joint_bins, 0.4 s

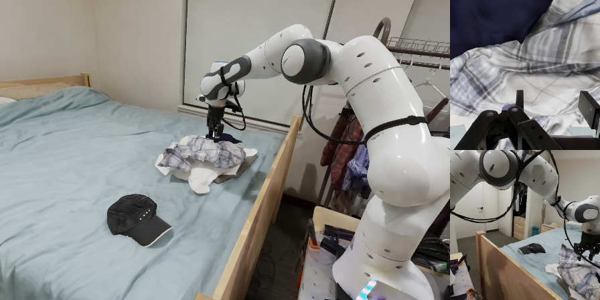R joints -32 46 1 -75 -1 124 -80, 645 -398 180, 4 -3 -100, -77 64 -5, 63. Camera 197 530 592, 35 -84 -41, -90 -42 10

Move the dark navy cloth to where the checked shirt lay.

126 121 120 137 137 118 162 255
